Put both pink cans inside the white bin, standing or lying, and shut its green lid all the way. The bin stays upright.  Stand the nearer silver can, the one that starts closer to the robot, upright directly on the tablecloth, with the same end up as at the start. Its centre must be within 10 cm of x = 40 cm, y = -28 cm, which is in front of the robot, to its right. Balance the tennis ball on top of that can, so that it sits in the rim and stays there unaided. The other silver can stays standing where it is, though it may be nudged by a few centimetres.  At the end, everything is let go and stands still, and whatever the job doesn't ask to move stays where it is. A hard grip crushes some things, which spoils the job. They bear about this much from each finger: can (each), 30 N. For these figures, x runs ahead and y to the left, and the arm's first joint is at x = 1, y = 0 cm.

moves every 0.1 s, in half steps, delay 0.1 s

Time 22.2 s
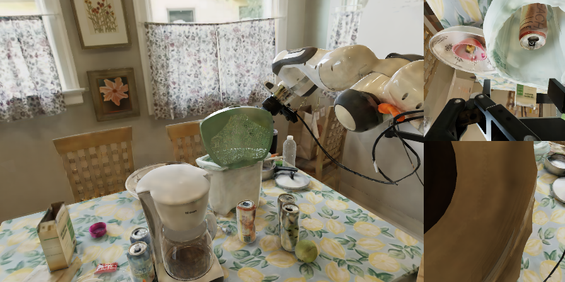C522 R530597514428568491526515405069e595538402

R449414538499540473500
R429402534501546469500
R413416518499544473500
R410434507498542477500
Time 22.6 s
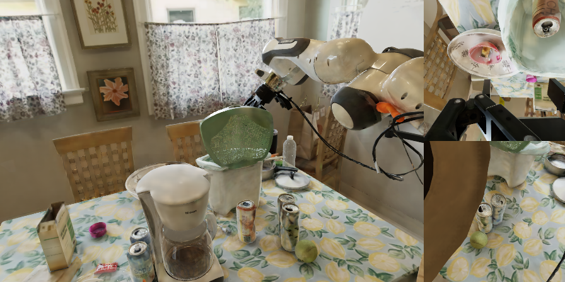C522 R523585518435576502513513402069e591535399

R415454500497538482500
R444476504498530487500
R445484500498528490500
R440488493498526493500
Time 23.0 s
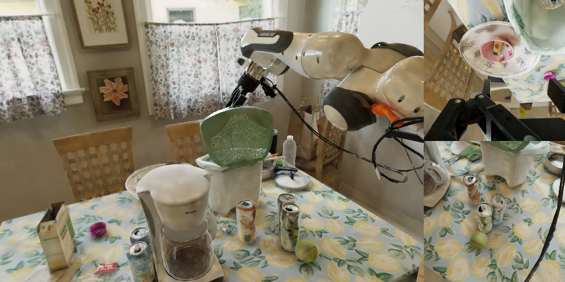C522 R510576516442581511499512401069e584533395

R427486487498528493500
R435488486498524493500
R430490480498522493500
R427492477498522496500
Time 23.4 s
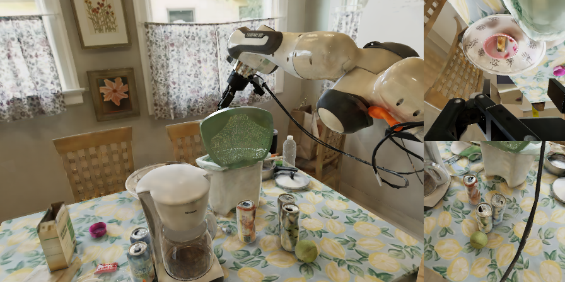C522 R500573513445582516489511401069e580533392

R421494472498522496500
R435498478498520496500
R433502474498518496500
R430506471497518497500
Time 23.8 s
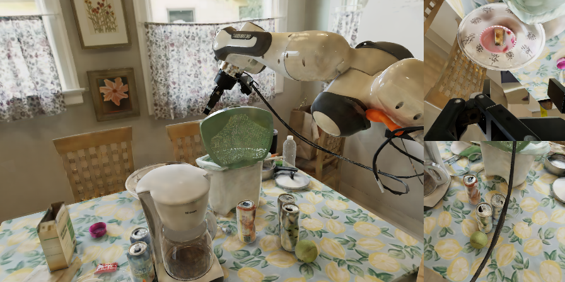C522 R490571508447583518482510402069e575532388

R424508466497520497500
R436510473500518497500
R433516471500516497505
R431520467497516497505e475518486
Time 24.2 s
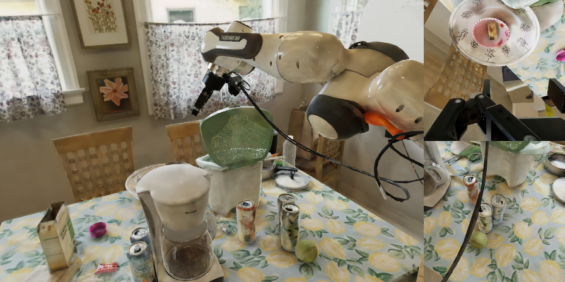C522 R480570502448583520476508403070e571532385

R426524460496518499500
R438520468496516499500
R436518461494516500500
R434522457494516500500
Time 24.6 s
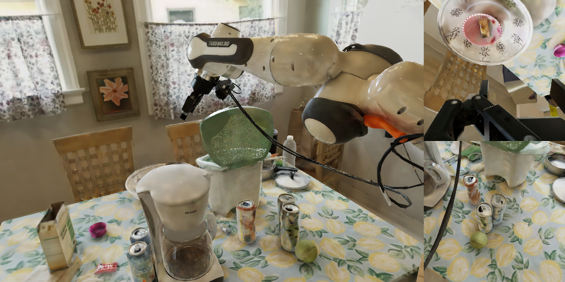C522 R471572495450584521471506404074e568533382

R427526450494516500500
R440526459494514500500
R444534454493514499506
R450538451493516499506
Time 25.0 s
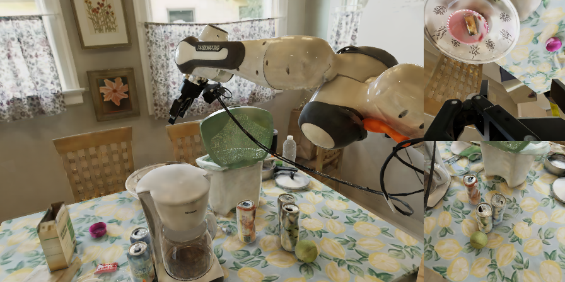C522 R461574487451585519467503405075e564534379

R449542443490518499500
R458538453491516498500
R468542446490516496500
R477544441487516497500
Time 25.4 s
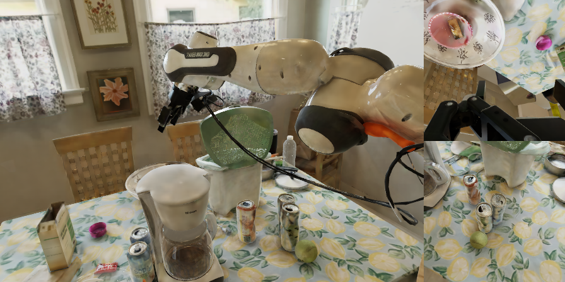C522 R454578478452586517463498407080e561534374

R481550433485518495500
R489540443489516498500
R501540440487516497506
R517544435484516497506
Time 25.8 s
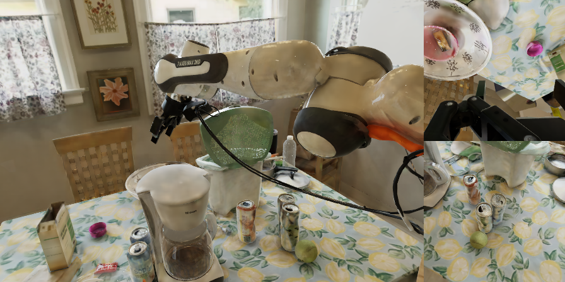C522 R450586469454588515459494409081e558532369

R526550427483516496500
R524540442484514497500
R535540441485514495500e508446457
R546542444485514495500e514442459
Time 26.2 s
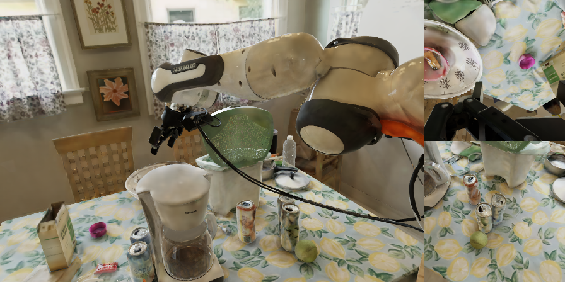C522 R452593460457590510455489411086e556527362

R557548441484514494500
R547536448487512497500
R554534449488510495500
R563534451491510495500
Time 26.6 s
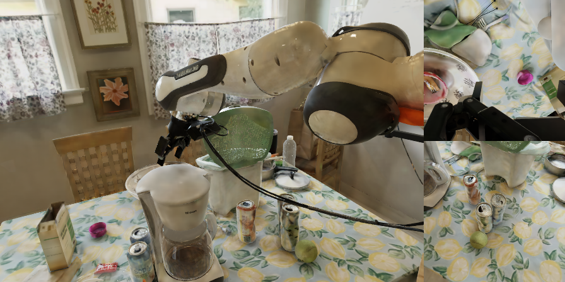C522 R458600454461592507451485414086e558521357

R577542448488508492500
R575546443487504491500
R590560435485500487500
R601574426483498483500
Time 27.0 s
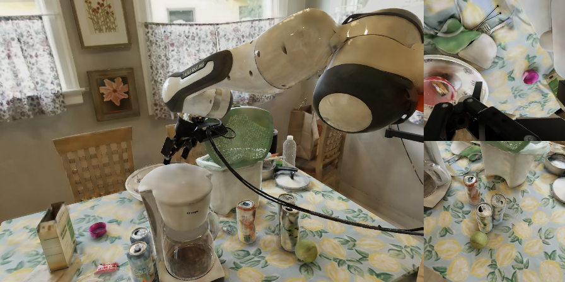C522 R464600454460591510446485417086e560516354

R613586415483494480500
R500500500500500500500
R500500500
R494500500
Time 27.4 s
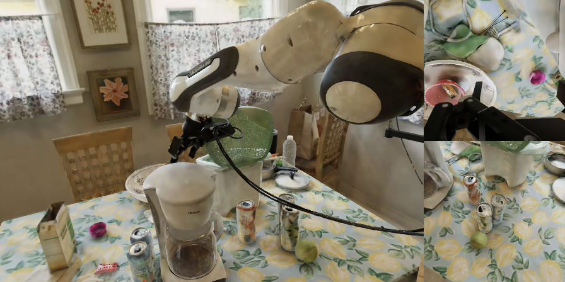C522 R469600455460591512443486419086e562514353

R494500500
R494500500
R494478495
R494456492
R503432481500498497500
R513412469
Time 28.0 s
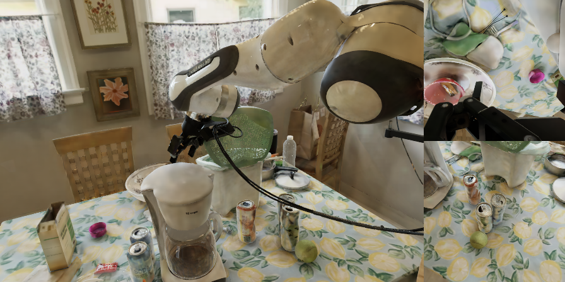C522 R468598455460591512444486418086e562513353

R540416463497502495500
R567430460495504493500
R577452463495504493500
R590472469492504493500
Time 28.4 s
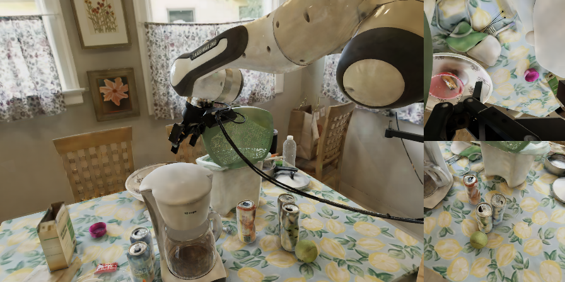C522 R473587451462592513446490416086e566506349

R598484476492504493500
R595488482495504493500
R597494489497502495500
R596500493498500496500e563454494
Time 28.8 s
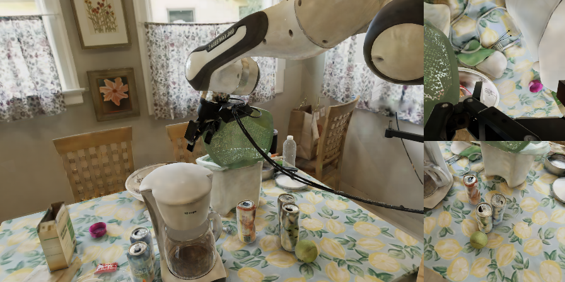C522 R486586449467594511445491417086e573499346

R589502498498498496500
R586514498501498496500
R584522501501498496500
R577526500
